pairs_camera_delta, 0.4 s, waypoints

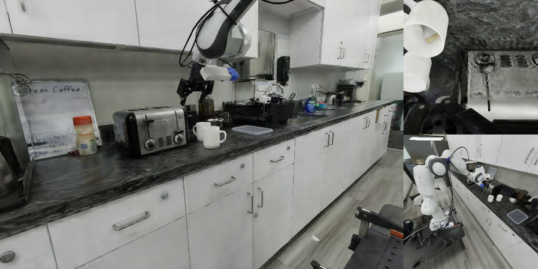R -39 -119 771, -27 78 56, -78 17 -61, 88. Camera 248, -5 -98 -21

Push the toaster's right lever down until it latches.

done
